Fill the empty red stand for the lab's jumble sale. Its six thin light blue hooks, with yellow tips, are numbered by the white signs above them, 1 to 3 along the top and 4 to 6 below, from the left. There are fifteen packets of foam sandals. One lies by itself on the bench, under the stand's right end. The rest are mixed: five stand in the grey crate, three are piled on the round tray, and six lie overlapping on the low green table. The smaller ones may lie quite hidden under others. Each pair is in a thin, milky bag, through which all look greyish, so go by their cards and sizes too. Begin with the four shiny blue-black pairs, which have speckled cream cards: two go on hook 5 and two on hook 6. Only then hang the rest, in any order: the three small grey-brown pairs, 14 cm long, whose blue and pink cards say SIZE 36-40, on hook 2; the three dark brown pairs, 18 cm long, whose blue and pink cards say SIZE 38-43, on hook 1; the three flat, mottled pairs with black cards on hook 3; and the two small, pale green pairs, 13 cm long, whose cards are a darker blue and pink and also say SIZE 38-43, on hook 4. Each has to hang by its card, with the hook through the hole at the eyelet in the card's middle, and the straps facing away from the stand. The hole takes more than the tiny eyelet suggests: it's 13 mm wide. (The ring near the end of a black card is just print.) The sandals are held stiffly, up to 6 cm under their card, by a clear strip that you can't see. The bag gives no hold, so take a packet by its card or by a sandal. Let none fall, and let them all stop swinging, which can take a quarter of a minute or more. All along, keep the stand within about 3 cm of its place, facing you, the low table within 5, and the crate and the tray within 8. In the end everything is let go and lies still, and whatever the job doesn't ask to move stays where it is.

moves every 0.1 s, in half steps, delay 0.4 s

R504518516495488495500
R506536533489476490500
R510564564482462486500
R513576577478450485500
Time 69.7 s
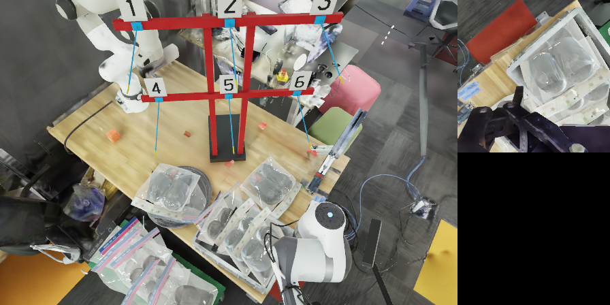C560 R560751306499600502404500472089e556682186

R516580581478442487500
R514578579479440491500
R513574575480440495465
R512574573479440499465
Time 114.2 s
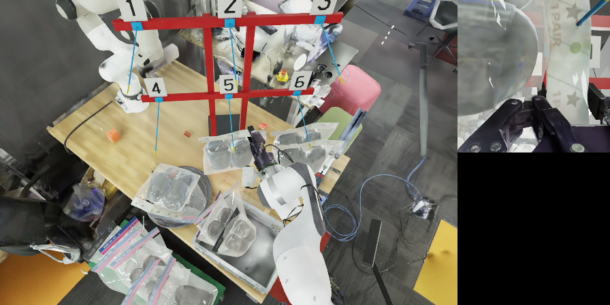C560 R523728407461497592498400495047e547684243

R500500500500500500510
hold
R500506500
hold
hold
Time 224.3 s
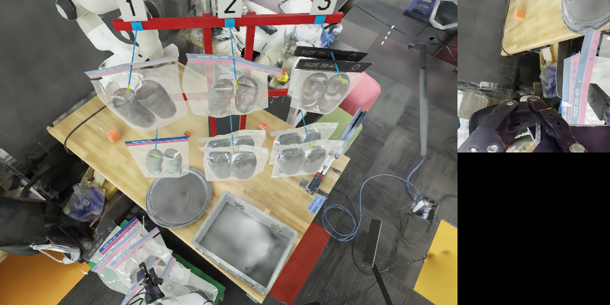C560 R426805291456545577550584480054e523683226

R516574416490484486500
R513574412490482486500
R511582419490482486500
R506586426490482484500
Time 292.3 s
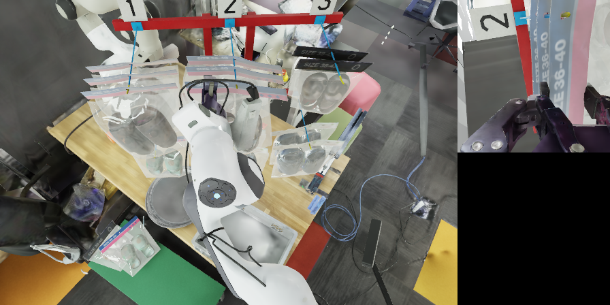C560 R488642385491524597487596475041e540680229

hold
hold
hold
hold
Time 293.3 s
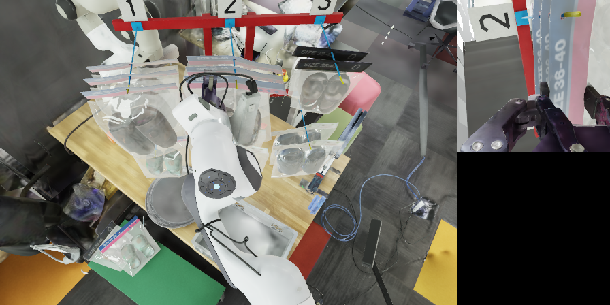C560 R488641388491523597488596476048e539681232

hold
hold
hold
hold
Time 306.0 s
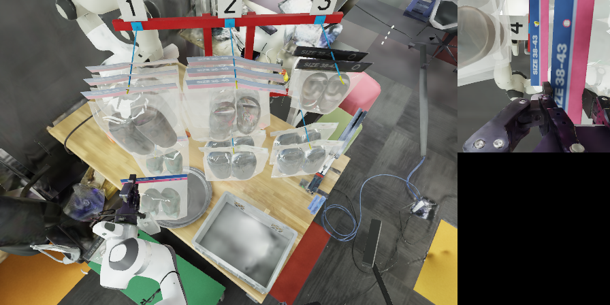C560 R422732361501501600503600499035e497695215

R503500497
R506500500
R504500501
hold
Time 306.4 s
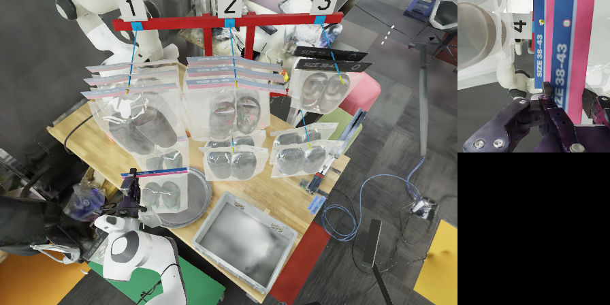C560 R421732364500501600503600499035e495696217

hold
hold
R501486506511500501490
R501472514519500501490
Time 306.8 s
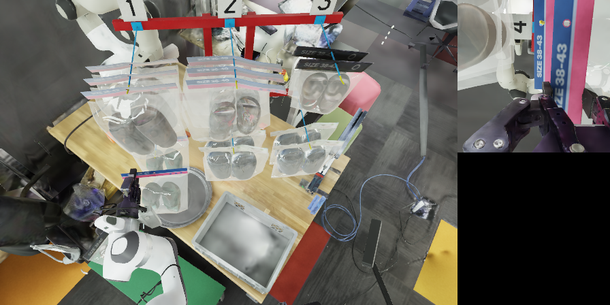C560 R421732364500501600503600499035e495696217

R499466527525498502490
R497470536523498502490
R497480536515500500490
R493492531506500500490
R491498515
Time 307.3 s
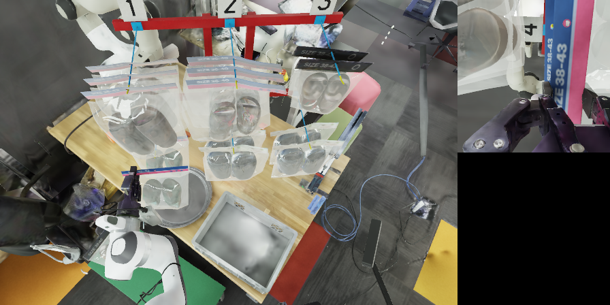C560 R422729366501493600503600507035e493698216

R496500507
hold
hold
hold
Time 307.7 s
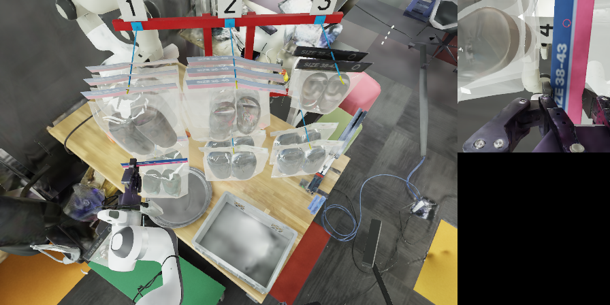C560 R422725373501484599502599516035e489703219

hold
R499500513
R498500525
R496502534
R496504532
R495506528
R497508528
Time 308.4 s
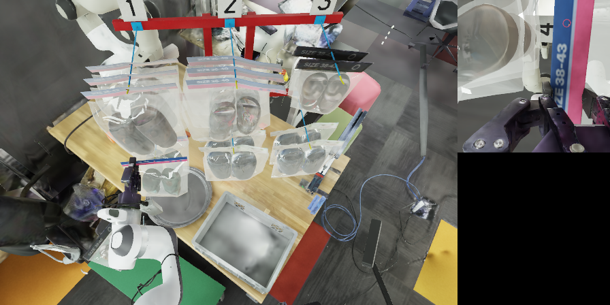C560 R421725375501484599502599516035e487704220

R497506528
R497504528
R496500516
R497500505
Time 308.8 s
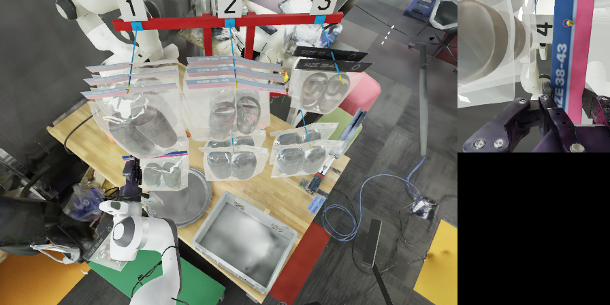C560 R421726381501484599502599516035e485707225

hold
hold
hold
hold
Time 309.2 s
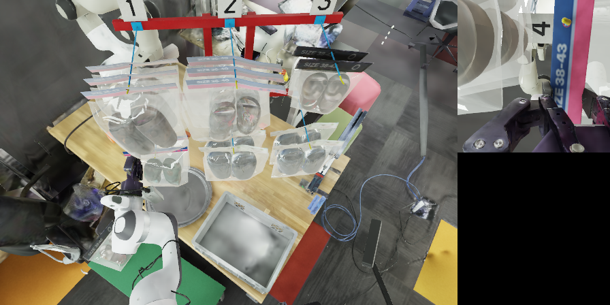C560 R420727384501484599502599516035e484710228

R502500500500500500517
R502500500500500500517
R500500500500500500517
R500500498500500500510
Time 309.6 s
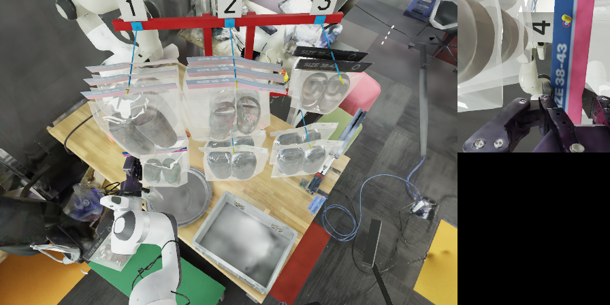C560 R420727384501484599502599516035e484710228

hold
hold
hold
hold
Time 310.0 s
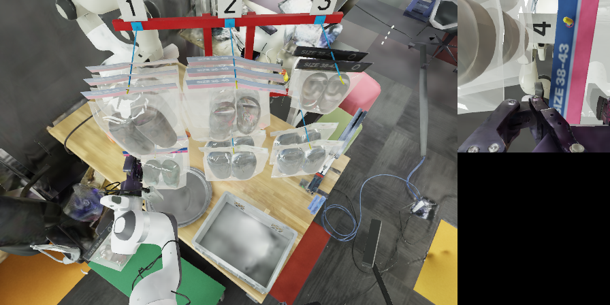C560 R420727384501484599502599516052e484709228

hold
hold
hold
R502500477
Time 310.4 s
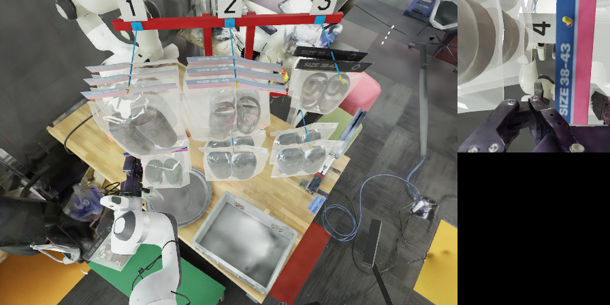C560 R420727384501484599502599516052e484709228

R504500451
R508498407
R510498384
R502536392487502522500
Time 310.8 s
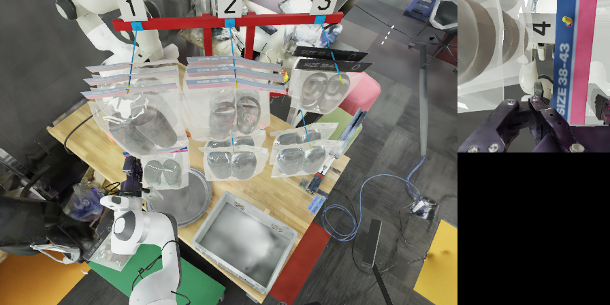C560 R420727384501484599502599516052e485708227

R491574414476504545500
R483592451470508555521
R479590464471510557521e506496515
R479588474469512557518e504498526
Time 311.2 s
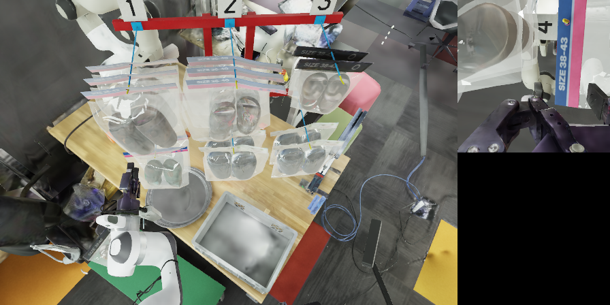C560 R420729362501487599495599513052e490701215

R481584480467514558508
R479586481469516555500
R474586480469518555500
R475584484470520555500
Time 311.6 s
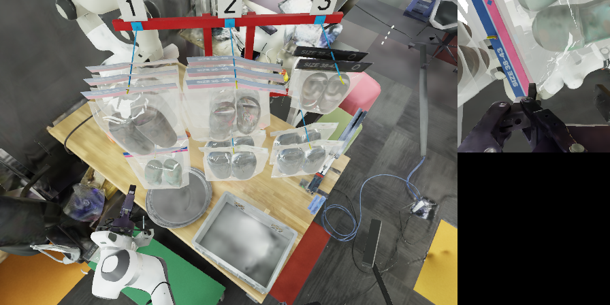C560 R416748352508512599454589493073e493698214

R476584487470522555500
R476582487470526555500
R476582485470526553500
R476580485471528550500
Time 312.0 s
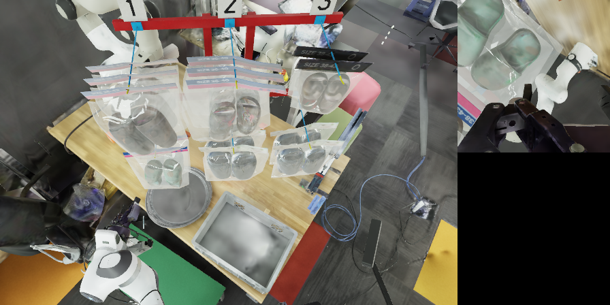C560 R412766347510538592421559484073e492699218

R478580487471532550500
R477578489471534550500
R475578490471534549500
R477578489470536547500
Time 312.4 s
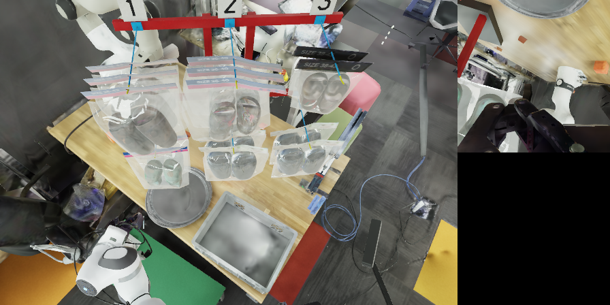C560 R408783344508560580402521494073e490702223

R477576489470538547500
R477574489472540544500
R481574490471542542500
R481572490471544540500
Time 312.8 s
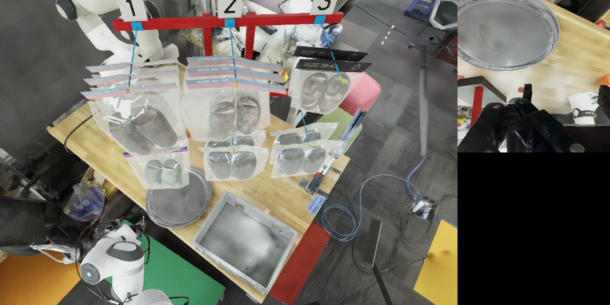C560 R404800340502577563403486520073e488706229

R479572489471544540500
R479572491472546538500
R481572490472548538500
R482570492472548536500
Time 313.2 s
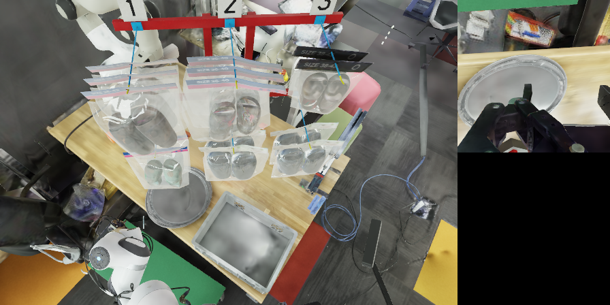C560 R401815337494588546423466554073e486711235

R483570490469548534500
R483570492471550532500
R483570492470550530500
R483572490470550530500
